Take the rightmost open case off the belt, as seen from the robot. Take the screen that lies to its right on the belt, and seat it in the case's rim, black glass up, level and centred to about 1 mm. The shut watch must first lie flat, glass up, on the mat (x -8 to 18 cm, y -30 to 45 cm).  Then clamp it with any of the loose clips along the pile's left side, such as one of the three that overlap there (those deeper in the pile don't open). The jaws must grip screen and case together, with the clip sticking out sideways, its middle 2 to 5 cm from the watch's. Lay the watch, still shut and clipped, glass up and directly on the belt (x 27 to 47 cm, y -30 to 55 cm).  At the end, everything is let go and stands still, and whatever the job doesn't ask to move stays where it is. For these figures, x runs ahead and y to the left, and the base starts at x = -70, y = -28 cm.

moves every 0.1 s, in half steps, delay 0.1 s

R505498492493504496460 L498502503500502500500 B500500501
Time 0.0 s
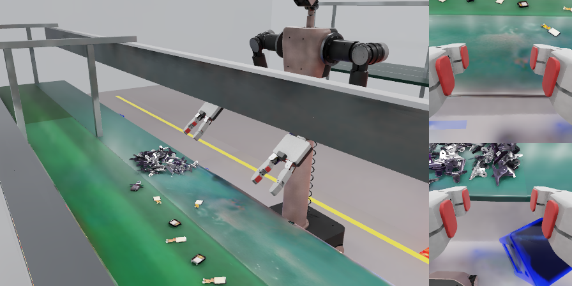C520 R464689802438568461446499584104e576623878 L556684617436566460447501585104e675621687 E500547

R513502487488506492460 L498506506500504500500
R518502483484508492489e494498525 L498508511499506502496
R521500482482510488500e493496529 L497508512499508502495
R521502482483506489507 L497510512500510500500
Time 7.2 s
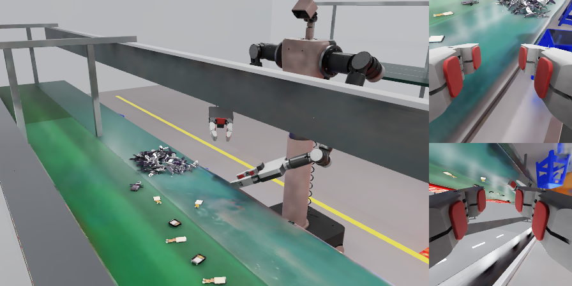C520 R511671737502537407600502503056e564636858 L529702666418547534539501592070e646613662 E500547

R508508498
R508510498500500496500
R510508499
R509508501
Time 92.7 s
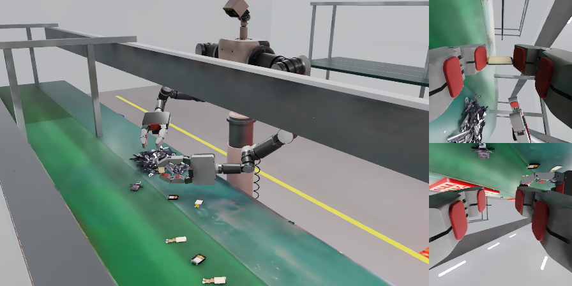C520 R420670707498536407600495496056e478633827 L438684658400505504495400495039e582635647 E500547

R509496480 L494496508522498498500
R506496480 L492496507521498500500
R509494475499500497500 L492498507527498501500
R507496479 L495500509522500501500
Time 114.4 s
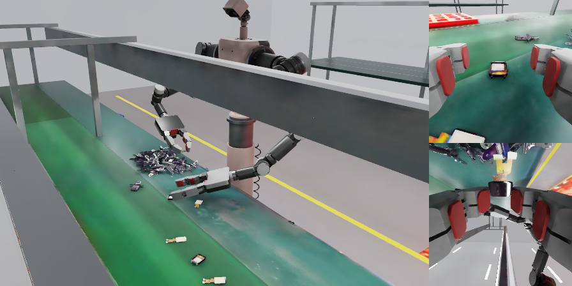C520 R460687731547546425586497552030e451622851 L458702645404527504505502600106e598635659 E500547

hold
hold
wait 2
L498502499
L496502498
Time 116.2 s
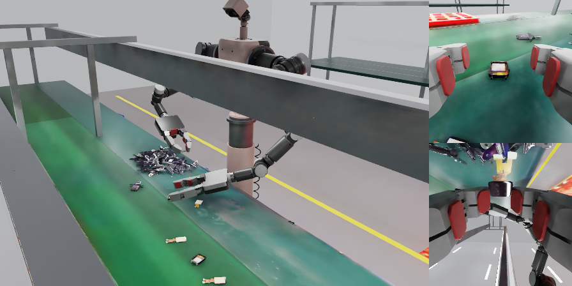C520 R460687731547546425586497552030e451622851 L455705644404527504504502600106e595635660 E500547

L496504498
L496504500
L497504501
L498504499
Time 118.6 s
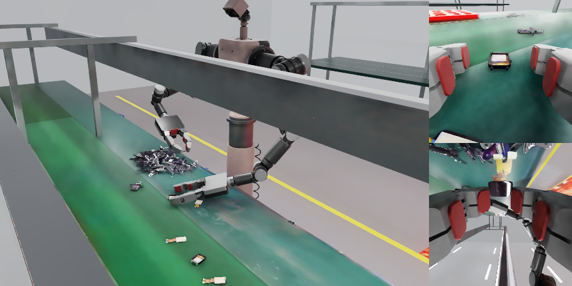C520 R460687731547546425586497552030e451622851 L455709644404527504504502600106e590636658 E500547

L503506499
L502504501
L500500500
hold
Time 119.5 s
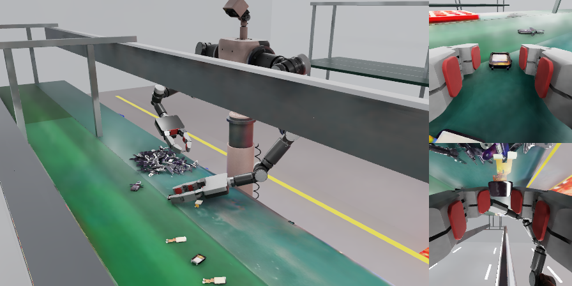C520 R460687731547546425586497552030e451622851 L455709644404526503504502600062e590636658 E500547

L500502500500500500473
L500500500500500500507
hold
hold
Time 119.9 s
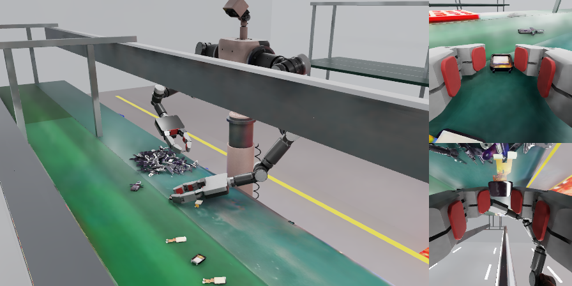C520 R460687731547546425586497552030e451622851 L455709644404527503504502600038e590636658 E500547

hold
hold
hold
hold
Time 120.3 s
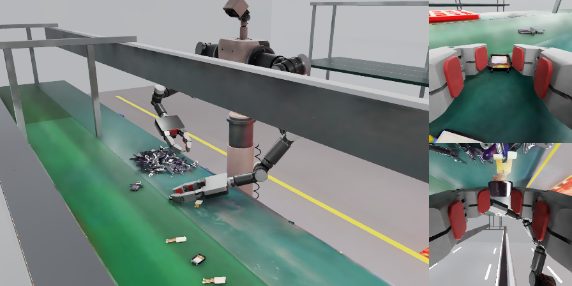C520 R460687731547546425586497552030e451622851 L455709644404527503504502600037e591635659 E500547

hold
L499492502
L500484500
L508470515
L513460532
L513474532
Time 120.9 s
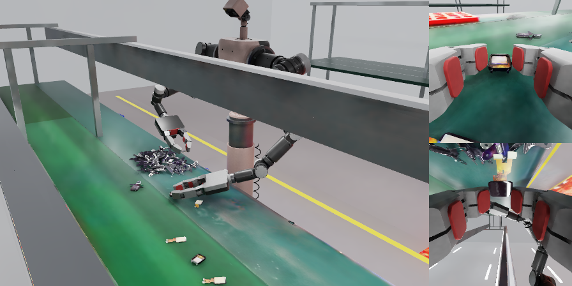C520 R460687731547546425586497552030e451622851 L456703646404527503504502600037e596635661 E500547

L511488526500502500500
L510490524
L510490524500502500500
L509492525
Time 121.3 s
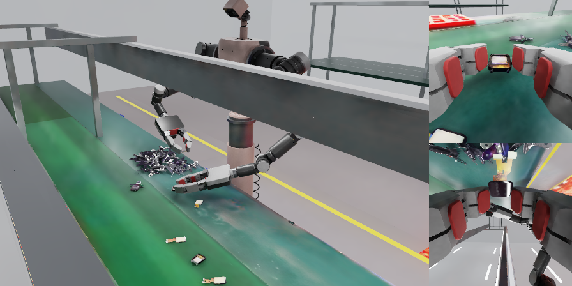C520 R460687731547546425586497552030e451622851 L459701652404527504505503600037e601634665 E500547

L507492524500504500500
L507494517
L507496517500506500500
L508498523500510500500
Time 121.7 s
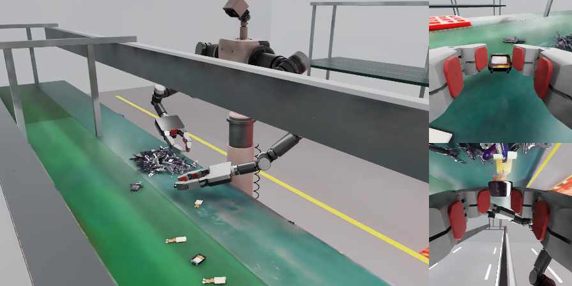C520 R460687731547546425586497552030e451622851 L460699656404527507508502600037e604634665 E500547

L509498525500512500500
L511498526500512500500
L509500525500512500500
L509500525500512500500
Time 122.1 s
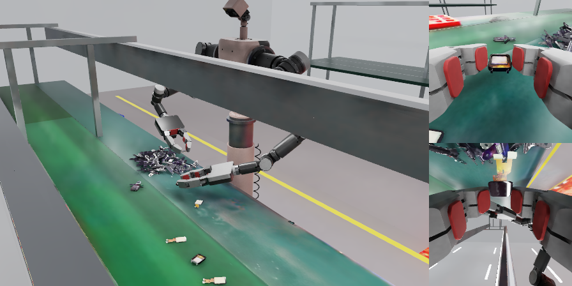C520 R460687731547546425586497552030e451622851 L463699662405527516517502599037e605633660 E500547

L511502526500514500500
L509502525500514500500
L509502525497514501500
L508502523497514501500
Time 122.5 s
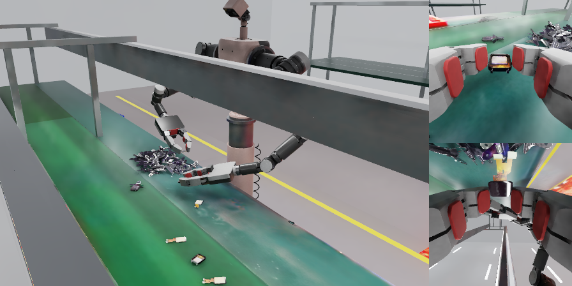C520 R460687731547546425586497552030e451622851 L465699668407527526527502596037e605632653 E500547

L508502520500514500500
L508500523500514500500
L509502525500514500500
L509502525500514500500
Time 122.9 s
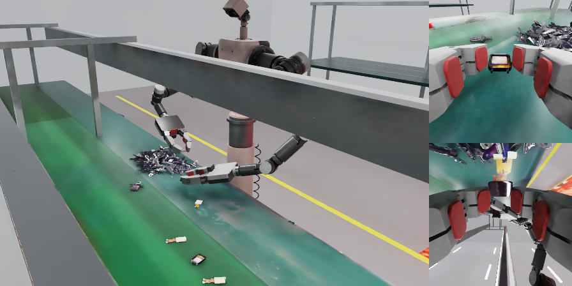C520 R460687731547546425586497552030e451622851 L467699673410527535537502593037e603631647 E500547

L508502520500512500500
L508500520500514500500
L510500524498514499500
L509502525498514499500
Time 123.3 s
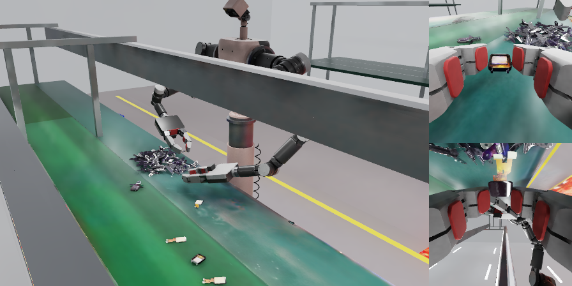C520 R460687731547546425586497552030e451622851 L469699678415527544546502589037e600630641 E500547

L508502527500516500500
L508502520500512500500
L508502520500512500500
L507502524500514500500
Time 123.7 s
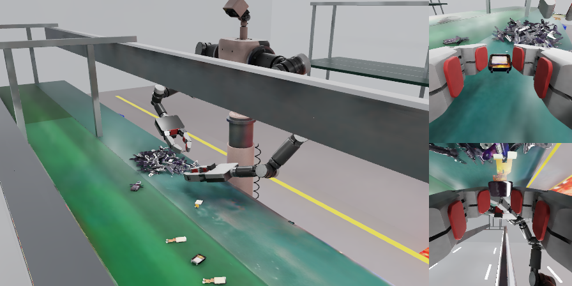C520 R461687731547546425586497552030e451622851 L471700683420527553555502583037e596629637 E500547

L507500524499514502500
L509500525500516500500
L508502520500514500500
L506500519499512502500
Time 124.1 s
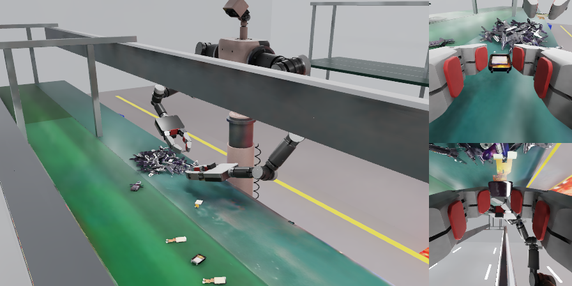C520 R461687731547546425586497552030e451622851 L473700688426527562564502577037e590628633 E500547

L507500524500514500500
L507502524500514500500
L507502522498512499500
L506500519498512499500
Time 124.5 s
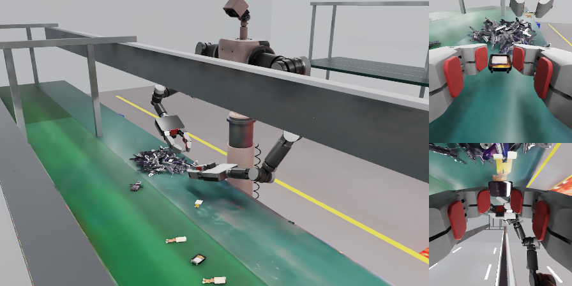C520 R461687731547546425586497552030e451622851 L475700694432527568571502570037e585627631 E500547

L504500514499508502500
L503502511500506500500
L505500516500508500500
L504500514500508500500
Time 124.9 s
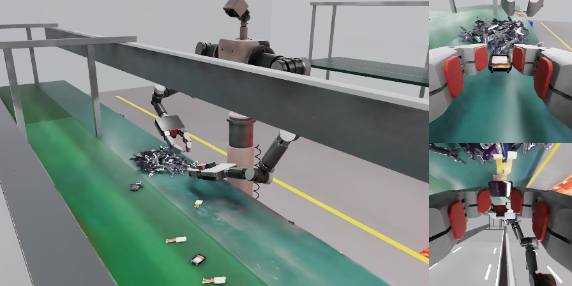C520 R461687731547546425586497552030e451622851 L476700696437528572576502565037e581627630 E500547

L503500511500508500500
L503500511500506500500
L502500510500506500500
L502500510
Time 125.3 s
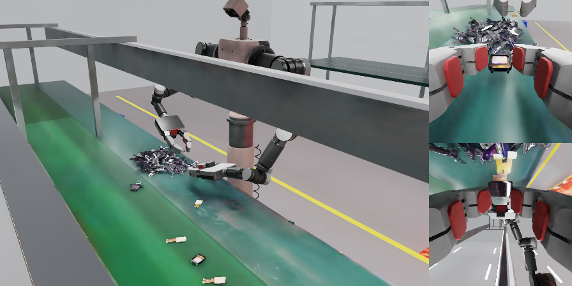C520 R461687731547546425586497552030e451622851 L477700699441528576579502561037e577626629 E500547

L502500508499504502500
L504502509500506500500
L501502507
L500500504500502500500
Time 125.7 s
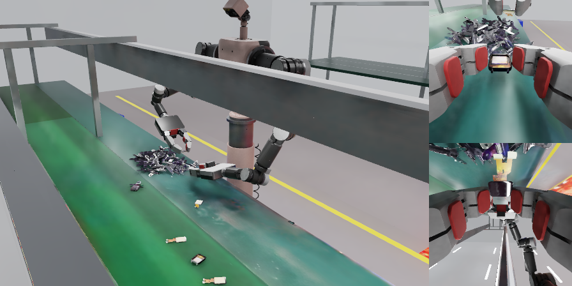C520 R461687731547546425586497552030e451622851 L477700700443528577581502559037e574626629 E500547

L502500505500504500500
L502500505
L500500504
L502500505502502501500
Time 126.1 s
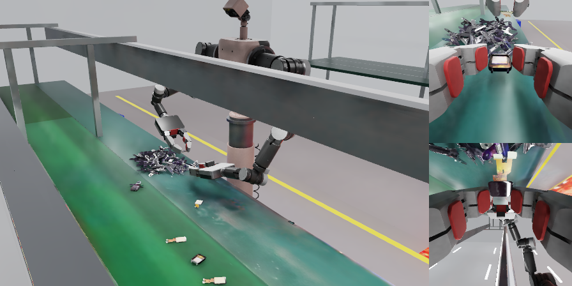C520 R461687731547546425586497552030e451622851 L477700701444527578582502557037e573626630 E500547

L502500505502504501500
L500502504
L500500504499502502500
L503500504499504502500
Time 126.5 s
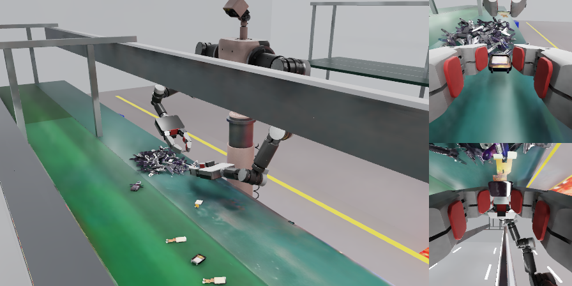C520 R461687731547546425586497552030e451622851 L478700703446527580583502556037e571626630 E500547

L502500505
L500500504500502500500
L502500505500504500500
hold
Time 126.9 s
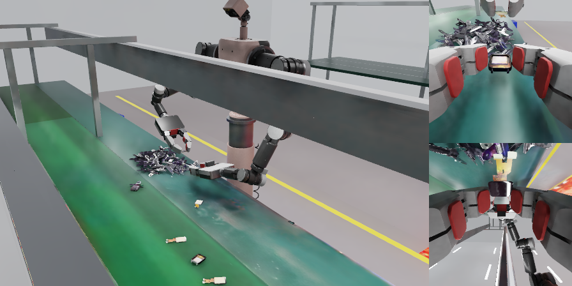C520 R461687731547546425586497552030e451622851 L479700704448527581584502554037e569625631 E500547

hold
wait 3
B499504500
B498509500
B497514500
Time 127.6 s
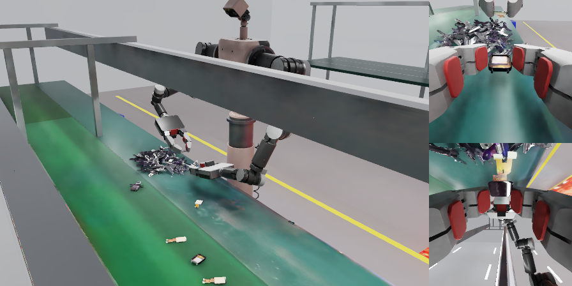C520 R461687731547546425586497552030e452622850 L479700703448527581585502553037e569625630 E500547

B497517500
B496518500
B496518500
B496518500
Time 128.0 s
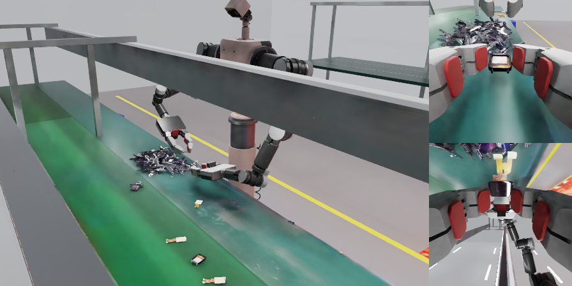C520 R463687727547546425586497552030e454622847 L481700700448527581585502553037e571625627 E500547

B496518500
B496518500
B496518500
B496518500
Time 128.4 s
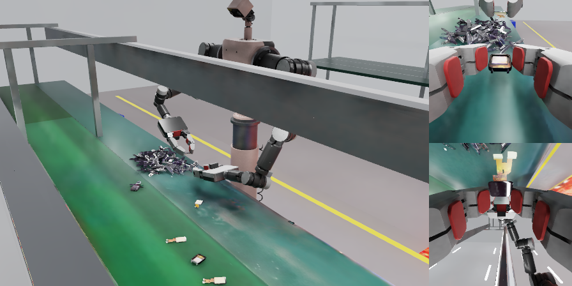C520 R466687723547546425586497552030e457622843 L484700696448527581585502553037e574625623 E500547

B496518500
B496519499
B496519499
B496519500
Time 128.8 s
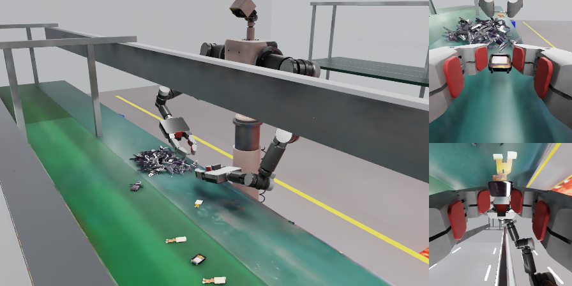C520 R469687719547546425586497552030e460622839 L487700692448527581585502553037e577625619 E500547

B496518500
B496518500
B496518500
B496518500
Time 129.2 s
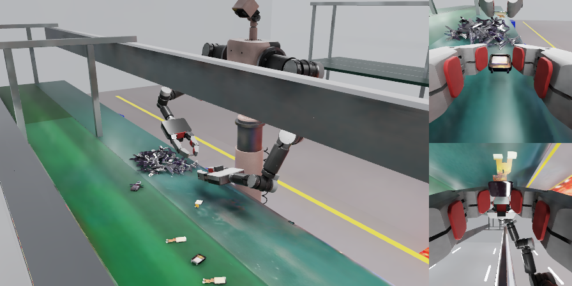C520 R472687715547546425586497552030e463622835 L490700688448527581585502553037e580625615 E500547

B496518500
B496518499
B496518499
B496519500
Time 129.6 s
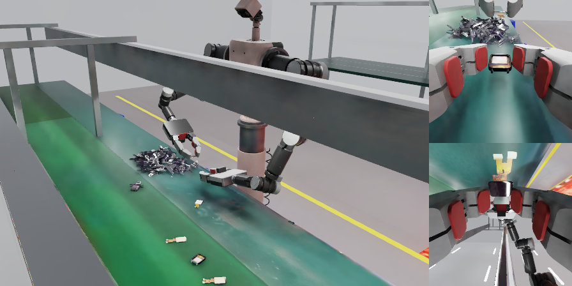C520 R475687711547546425586497552030e466622831 L493700684448527581585502553037e583625611 E500547

B496519500
B496519500
B496518500
B496518500
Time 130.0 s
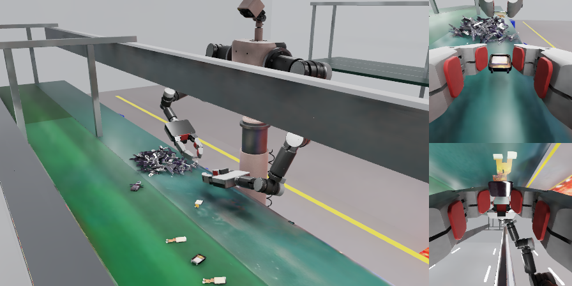C520 R478687707547546425586497552030e469622827 L496700680448527581585502553037e586625607 E500547

B496518500
B496518499
B496518500
B497518500
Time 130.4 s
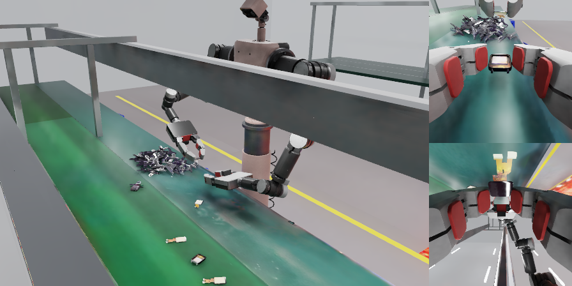C520 R481687704547546425586497552030e472622823 L499700676448527581585502553037e589625603 E500547

B497518500
B496518500
B496519500
B496519499
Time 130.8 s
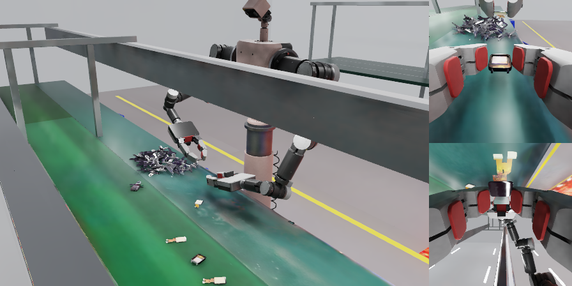C520 R484687700547546425586497552030e475622819 L502700672448527581585502553037e591625599 E500547

B496519499
B496518500
B496518500
B496518500
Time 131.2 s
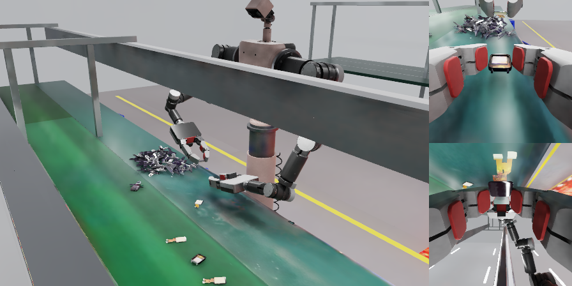C520 R487687696547546425586497552030e478622815 L505700668448527581585502553037e595625595 E500547

B496518500
B496518500
B496518499
B496518499
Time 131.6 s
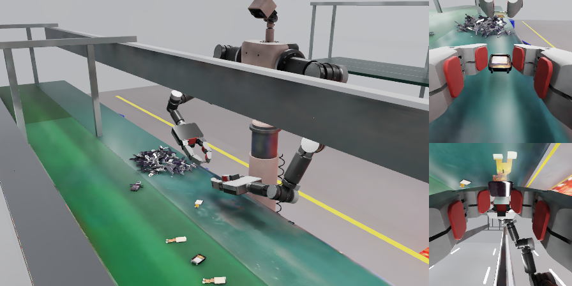C520 R490687692547546425586497552030e481622812 L508700665448527581585502553037e597625592 E500547

B496518500
B496519500
B496519500
B496519500
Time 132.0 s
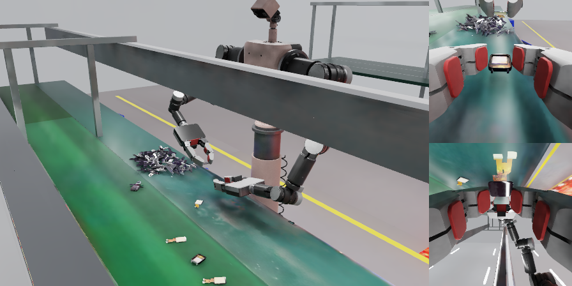C520 R493687688547546425586497552030e484622808 L511700661448527581585502553037e600625588 E500547

B496518500
B496518499
B496518499
B496518500
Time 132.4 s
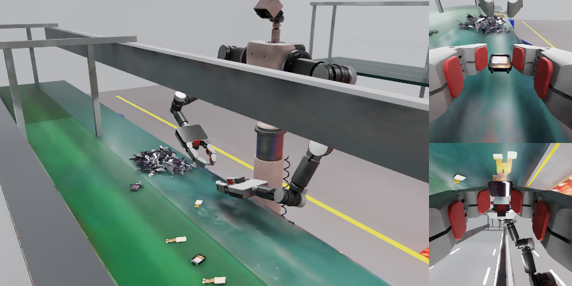C520 R496687684547546425586497552030e487622804 L514700657448527581585502553037e603625584 E500547

B496518500
B496518499
B496518499
B496518500
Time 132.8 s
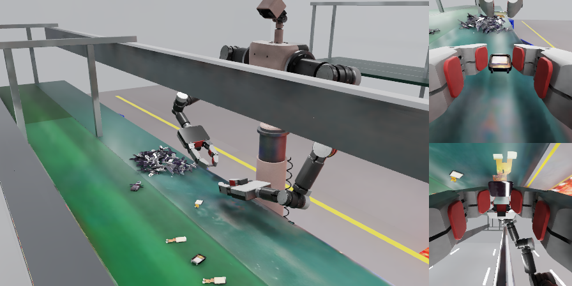C520 R499687680547546425586497552030e490622800 L516700653448527581585502553037e606625580 E500547

B496519500
B497514500
B498509500
hold
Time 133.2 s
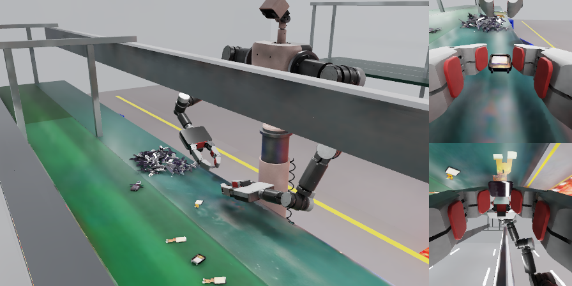C520 R501687677547546425586497552030e492622797 L519700650448527581585502553037e608625577 E500547

hold
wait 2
L496504507
L490506515
L485506519
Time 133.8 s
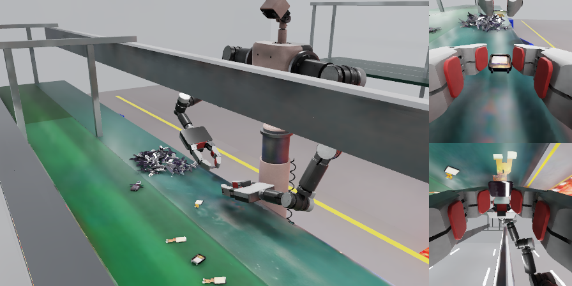C520 R501687677547546425586497552030e492622796 L518701651449527582585502553037e607626578 E500547

L487508520
L487508520
L488506519
L491504513e498506512
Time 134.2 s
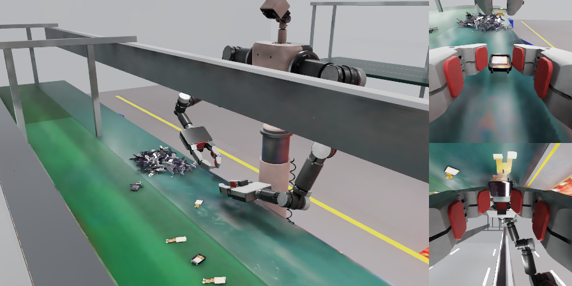C520 R501687677547546425586497552030e492622796 L516702656449527582585502553037e603626581 E500547

L492508511
L490508511
L492506511e494502511
L494506508e494502511
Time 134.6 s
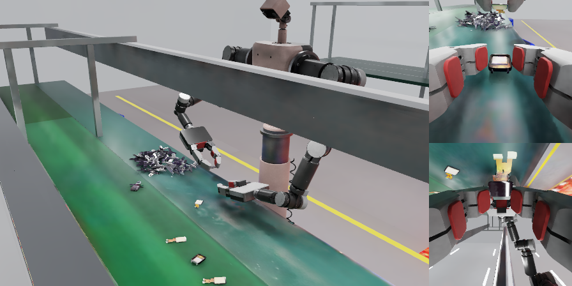C520 R501687677547546425586497552030e492622796 L514704657448527581585502553037e600626584 E500547

L495508509e494502511
L495506509e496502512
L498506508e500504509
L497506505e496502512
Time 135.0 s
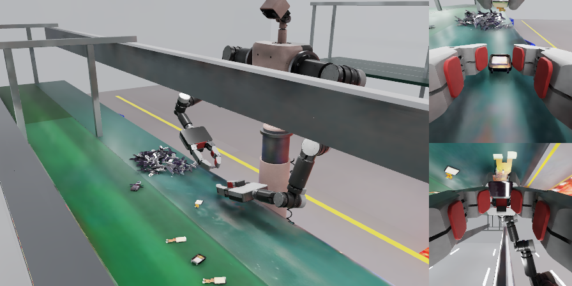C520 R501687677547546425586497552030e492622796 L513705659448527581585502553037e596626587 E500547

L497508505e493500514
L498506504e491498513
L500506504
L498506504
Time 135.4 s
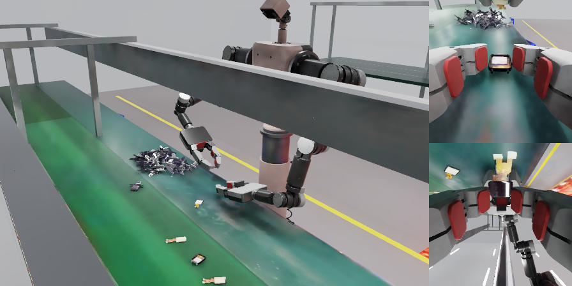C520 R501687677547546425586497552030e492623796 L513706660448528581585502553037e593626589 E500547

L498506504
L499506502
R500504500e501506503 L499508502e499504502
Re501500503 Le499500502
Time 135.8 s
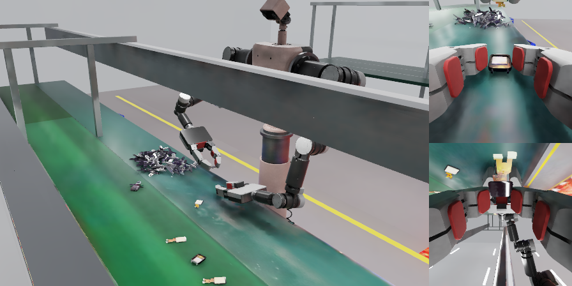C520 R501687677547546425586497552030e492623797 L512707660449527581585502553037e592627590 E500547

L500504500
L498506499
L499506502
L499506502
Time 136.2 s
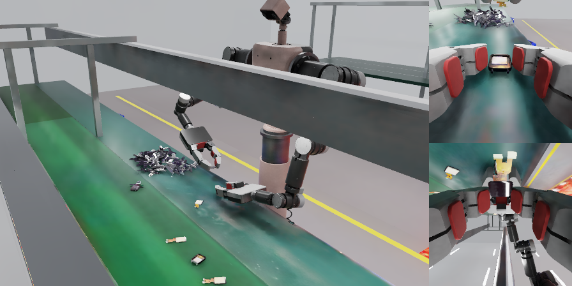C520 R501687677547546425586497552030e492624797 L512707661448527581585503553037e592627591 E500547

L500506500
Re501504503 L500510500e500504500
Re501500503 L500506500e500500500
hold
